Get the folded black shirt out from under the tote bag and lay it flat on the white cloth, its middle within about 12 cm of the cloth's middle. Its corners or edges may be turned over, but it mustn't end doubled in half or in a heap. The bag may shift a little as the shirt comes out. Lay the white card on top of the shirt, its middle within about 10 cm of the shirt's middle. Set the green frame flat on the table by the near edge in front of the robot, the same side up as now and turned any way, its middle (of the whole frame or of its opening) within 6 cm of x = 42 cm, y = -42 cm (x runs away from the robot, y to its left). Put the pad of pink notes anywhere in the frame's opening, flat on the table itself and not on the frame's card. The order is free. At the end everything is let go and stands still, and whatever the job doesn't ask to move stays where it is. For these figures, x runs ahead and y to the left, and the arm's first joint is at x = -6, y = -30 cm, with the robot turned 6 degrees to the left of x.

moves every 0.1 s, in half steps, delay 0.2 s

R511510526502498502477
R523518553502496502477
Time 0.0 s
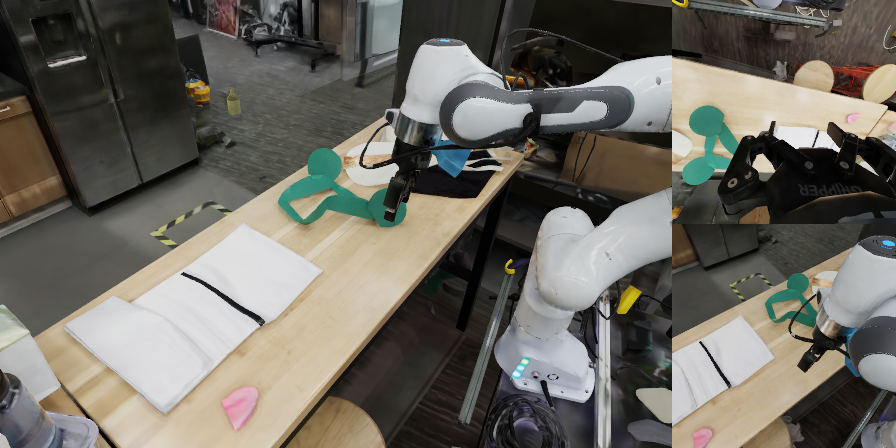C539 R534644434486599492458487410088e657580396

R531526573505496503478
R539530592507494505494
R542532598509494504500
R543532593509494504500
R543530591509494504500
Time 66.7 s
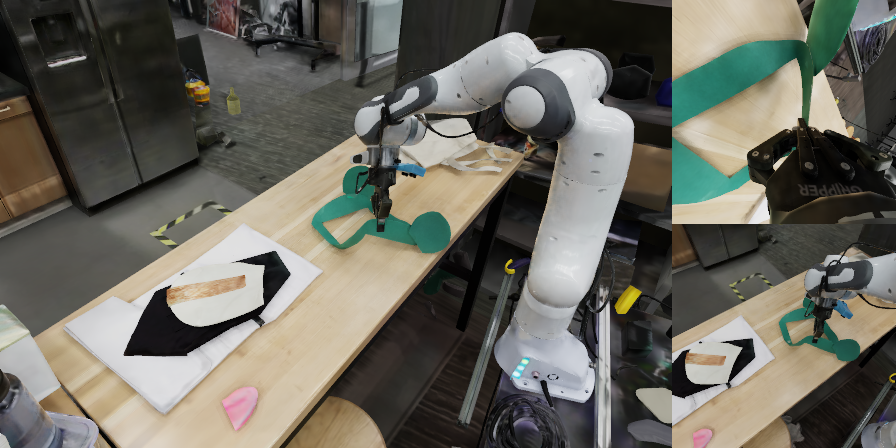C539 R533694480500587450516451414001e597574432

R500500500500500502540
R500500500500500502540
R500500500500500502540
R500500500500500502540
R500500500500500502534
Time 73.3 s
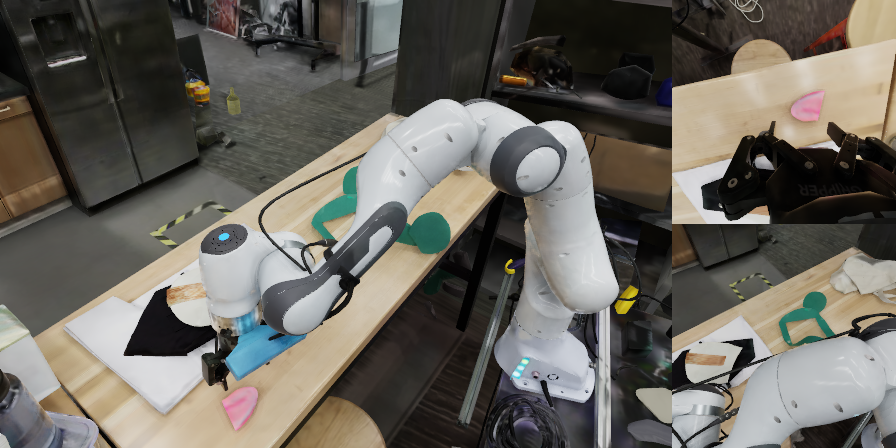C539 R460696369499600495423496436087e567586406

R480518484507508496500
R480518484507508496500
R484516489507506496500
R486514493507504496500
R489512496507504496500
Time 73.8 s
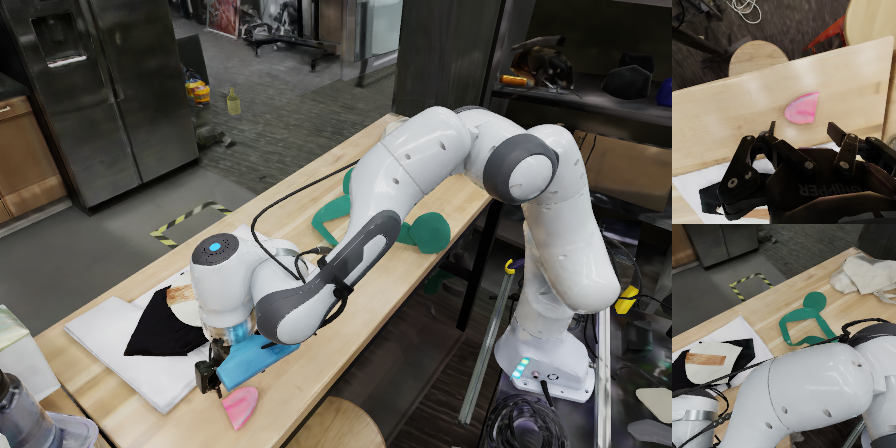C539 R458697366499600496422497438087e565589405

R491510498507504496500
R491510498507504496500
R491510498507504496500
R491510496505502497500
R493508495
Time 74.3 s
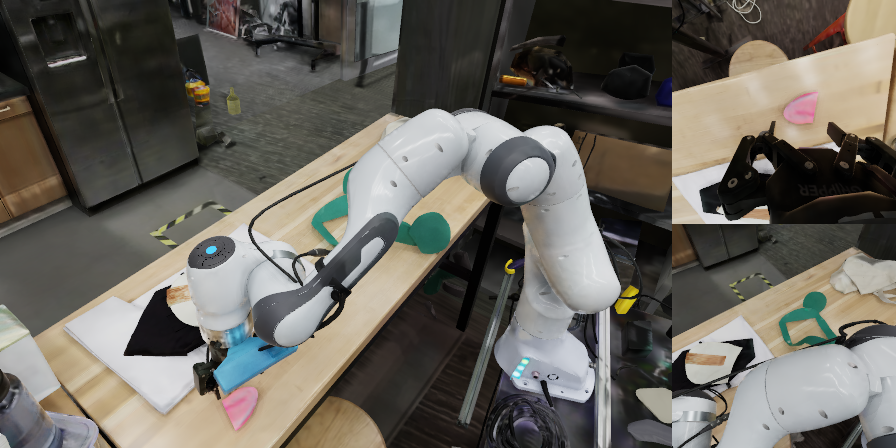C539 R457698366500600497421498439087e564590404

R496504499
hold
R501498504
R502496502
R504496501
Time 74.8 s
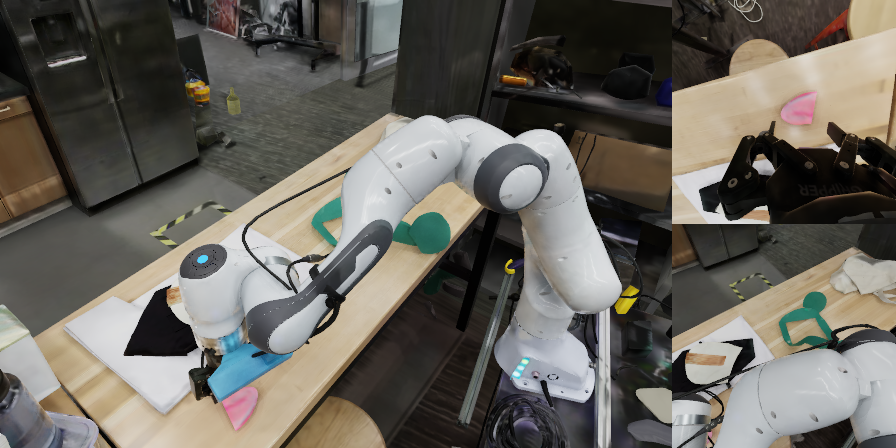C539 R456700365501600499420500439087e562592403

R504496501
R504496501
R504496501
R504496501
R504496501
R504496501
R504498501
R504498501
R504500501
R504502501
R504502499
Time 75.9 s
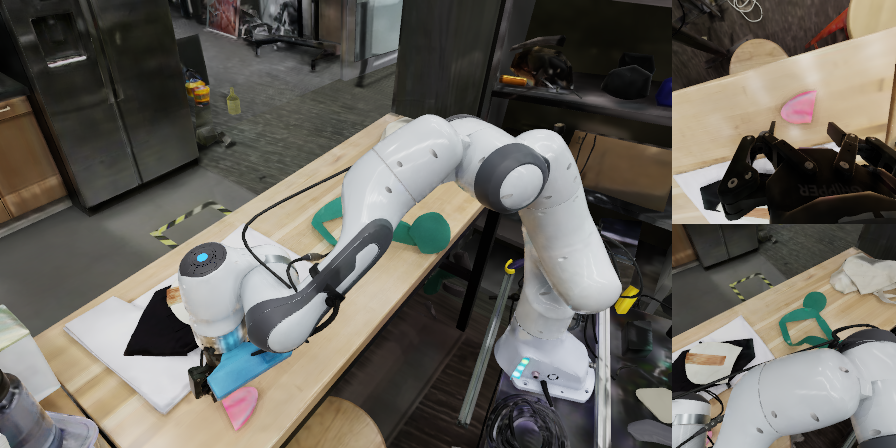C539 R456699366501600499420500439087e562592403

R504502499
R503522495500502500500
R504536491
R502544487500504502500
R495548487498506502500
R489546486499506504500
R485544489499504504500
R484534489
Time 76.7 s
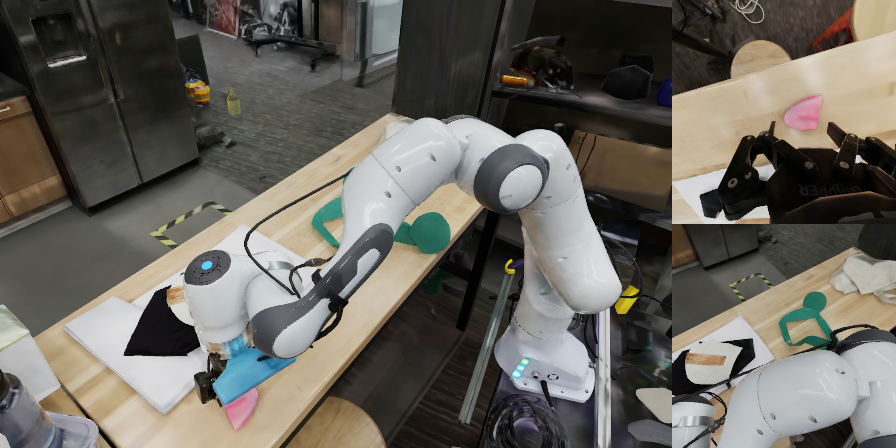C539 R458703365502600499420501440087e561592403

R484532491
R484530493
R484530493
R484532493
R485530495
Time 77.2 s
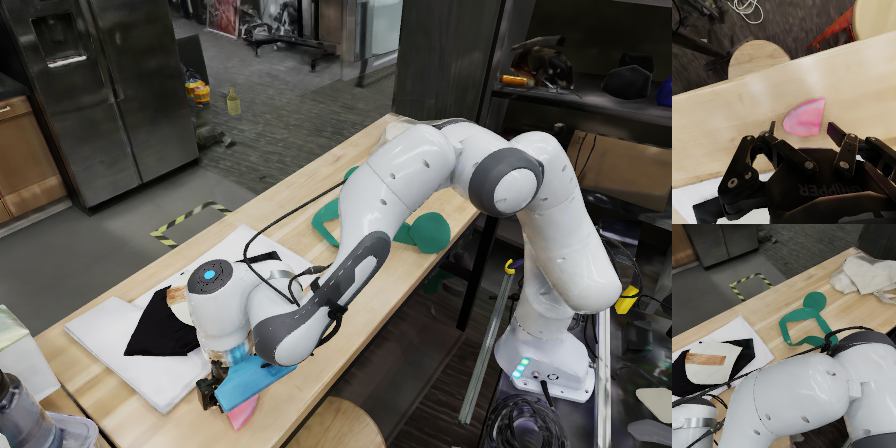C539 R458708365502600499420501440087e560593403

R485524495
R485520495
R485516495
R485514495
R485512495
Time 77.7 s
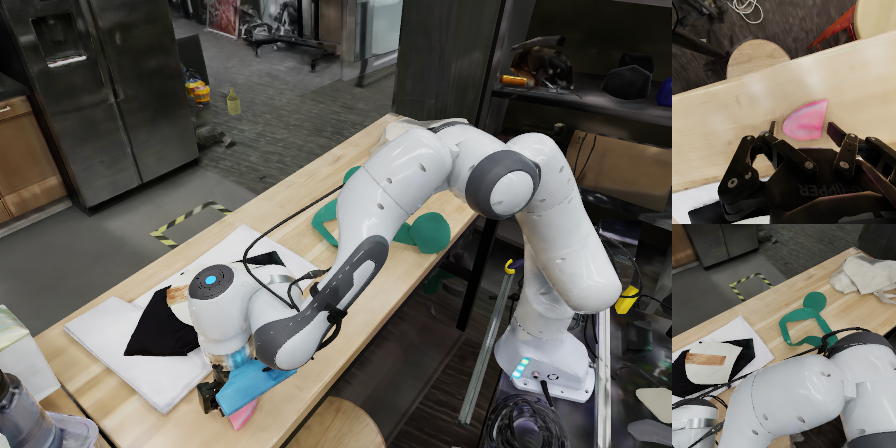C539 R458710364502600499420501440087e559594403

R485512495
R487512496
R489510498
R492506500
R494500499
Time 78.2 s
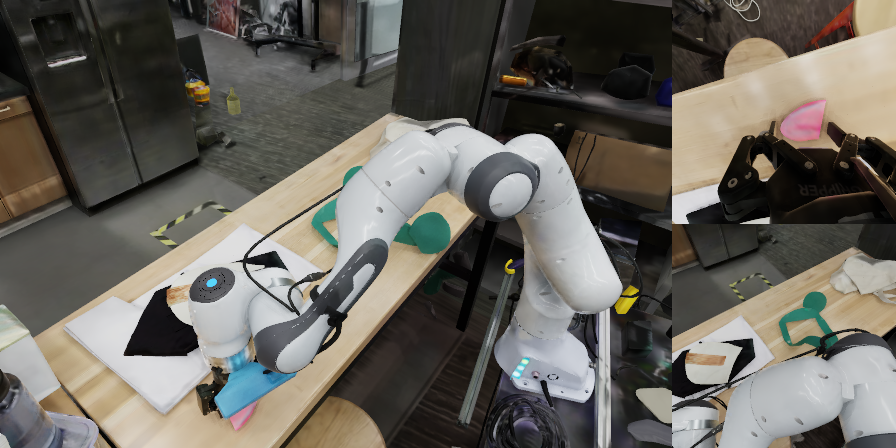C539 R457711364501600499419500441087e559595402

R494496499
R494494499
R496496499
hold
hold
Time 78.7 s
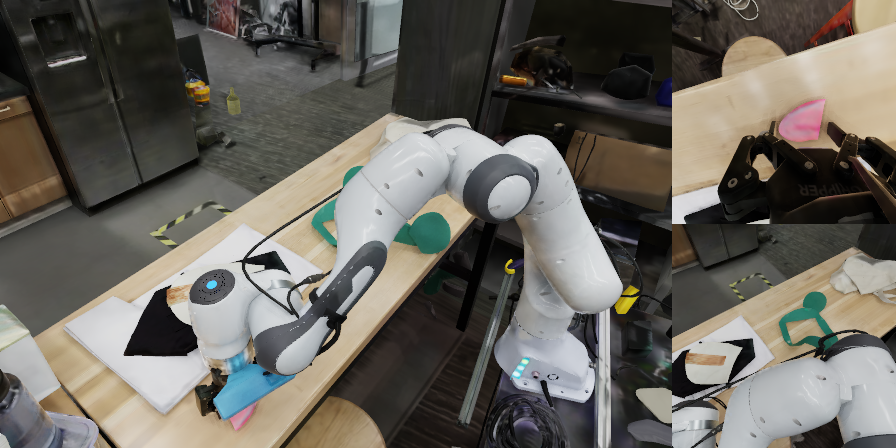C539 R456712364500600499419499441087e558595402

hold
R502502500502500498460
R502500500502500498460
R502498500502500498460
R502498502500500500460
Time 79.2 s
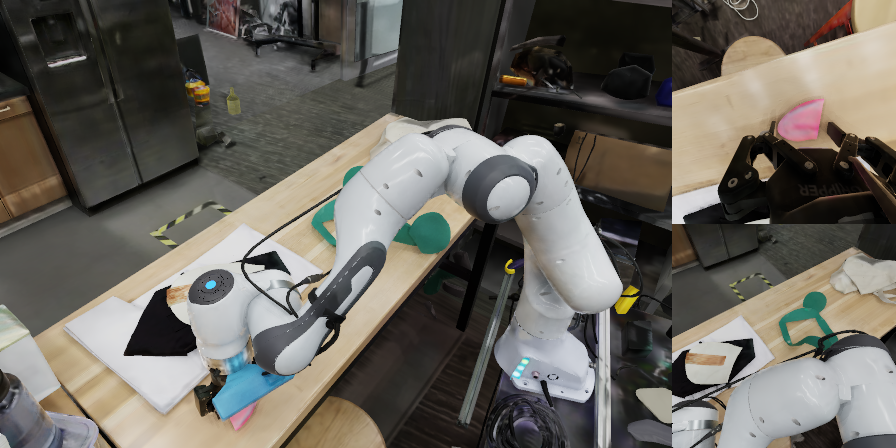C539 R456712364500600499419499441079e558596402

R504504501500500500460
R505504503500500500460
R502502502500500500460
hold
hold
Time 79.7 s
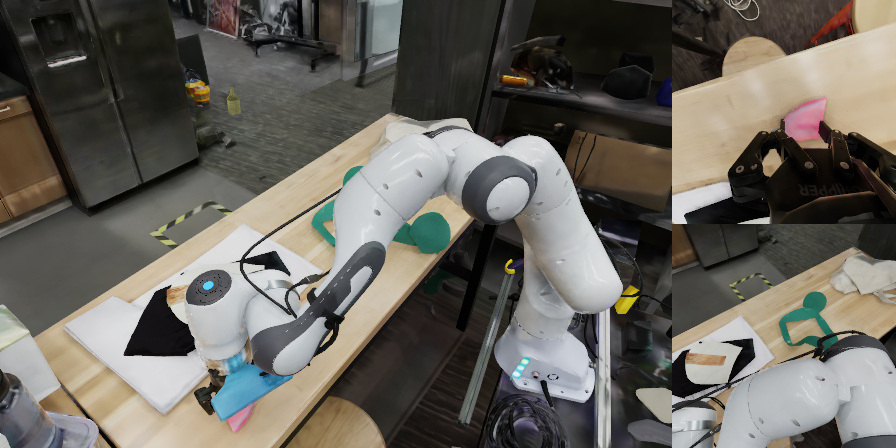C539 R456711364501600499419500441059e558595402

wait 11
R505460507
R507418515
R521392545
R536376570
R548388586
R557410591
R559430580493498497490
R559442570491498498490
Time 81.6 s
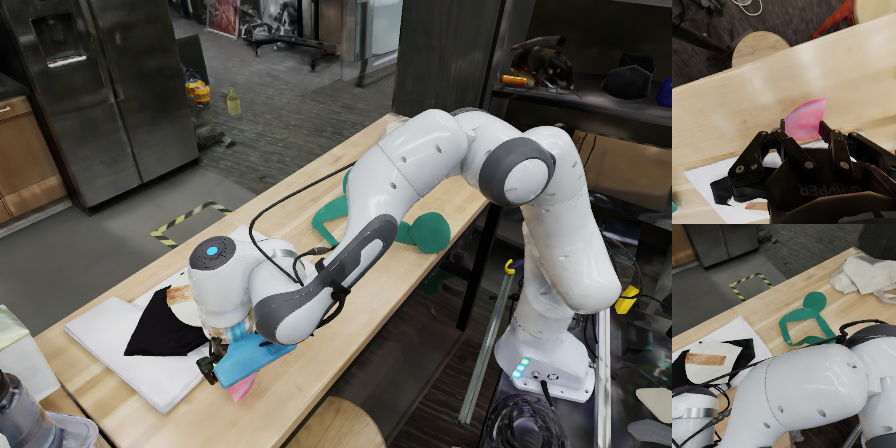C539 R458698374499600503418501442059e565589405

R556444564491498498490
R553442561491498498490
R551440561489498498490
R549438564489498498490
R549438562490498500490
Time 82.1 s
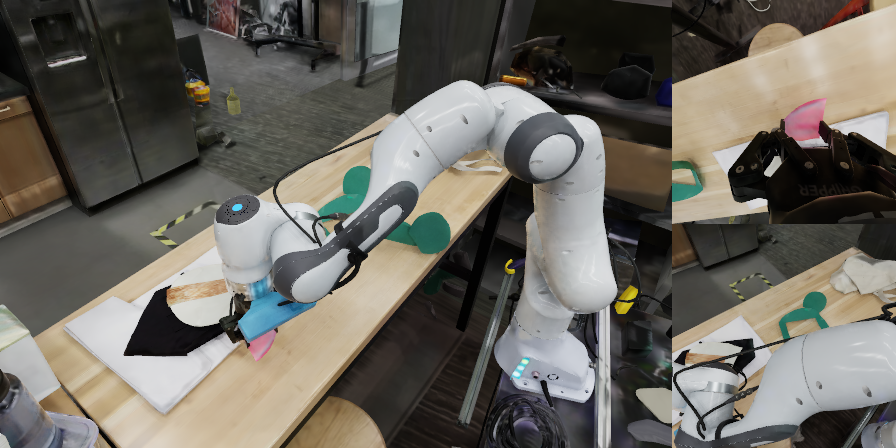C539 R466691391500600504418502442059e575581409

R549438564490496500490
R551438563490496500490
R551440561490496500490
R549444562492498500490
R549448562490498500490
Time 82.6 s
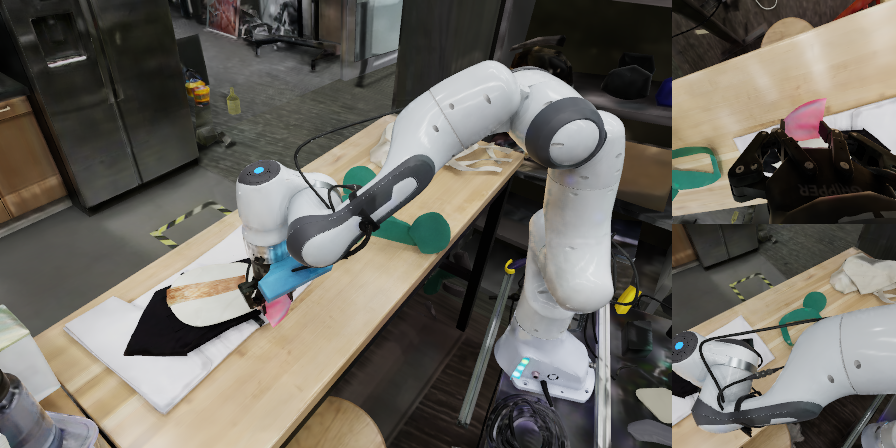C539 R473684406500600503418502442059e585576412

R547450560490498500490
R547454562490496500490
R547456564490496500490
R545458560490496502490
R545462562490496502490
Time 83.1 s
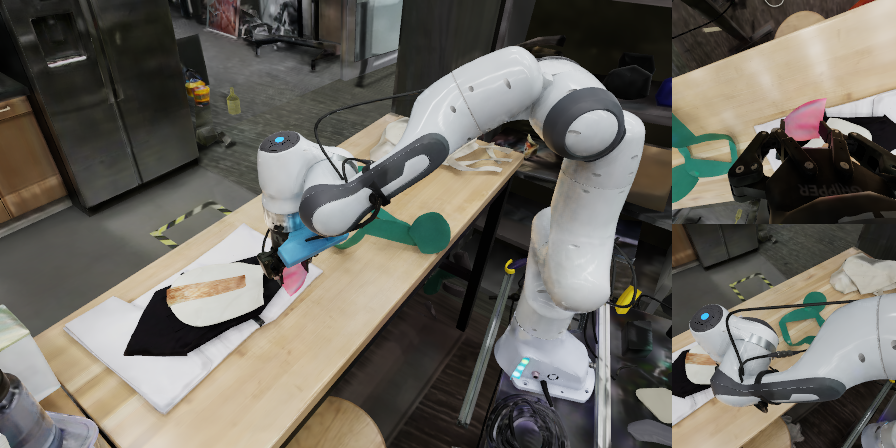C539 R481678422501600504418503443059e593573414

R545464562490496502490
R543466561488496502490
R543470563488496502490
R541472563489498504490
R541474561491498504490
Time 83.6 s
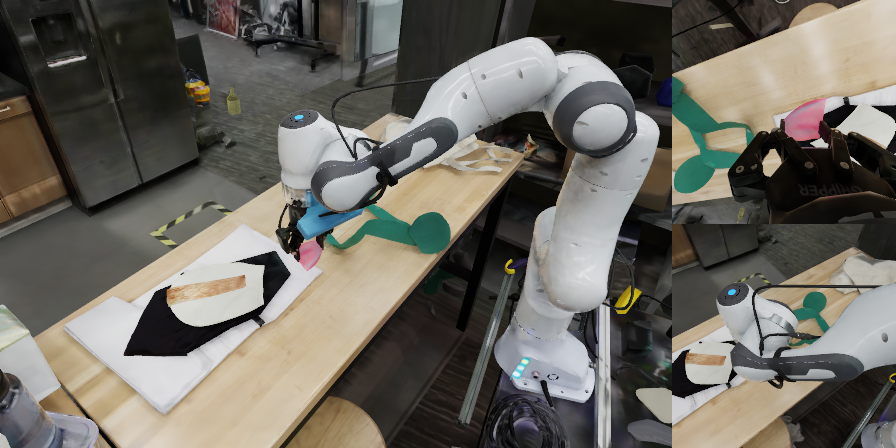C539 R488676439502600504418504443059e599571415

R539474562491496504490
R537474564491496504490
R535474562491496504490
R536474566491496506490
R536474566491496506490
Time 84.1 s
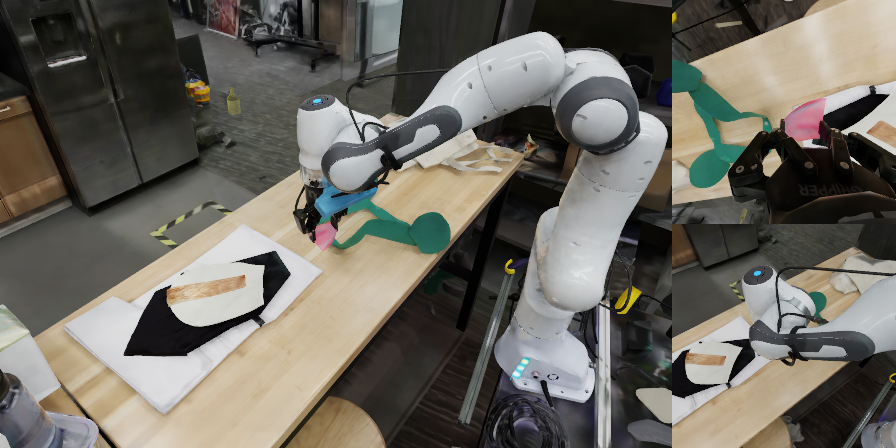C539 R497676455503600503418504443059e603570417

R535474564491496506490
R533474565491496506490
R532474567491496506490
R529476566493496505490
R530474567493496505490
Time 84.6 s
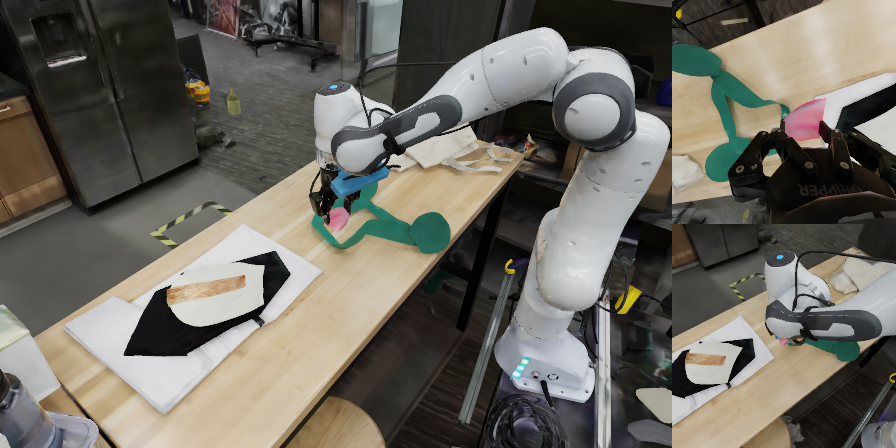C539 R505676471503600503418504443059e605570419

R528474570493496507490
R524474571493496507490
R521476573493496507490
R518480578493496507490
R511482577493496507490
